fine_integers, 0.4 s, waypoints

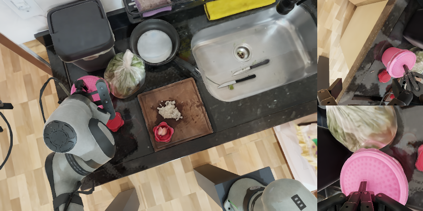R 538 133 112, 49 -3 -87, -87 6 -49, 0. L 504 364 214, 0 -50 -86, 50 -75 44, 88. Camera 289 -51 861, 17 -5 -98, -31 -95 0
53837,13298,11200,-18746,19994,-5240,0,50412,36365,21380,25378,6736,-1820,8820

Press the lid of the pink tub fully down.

53837,13298,9600,-18653,20053,-5338,5,50428,36409,21322,25370,6749,-1772,8820
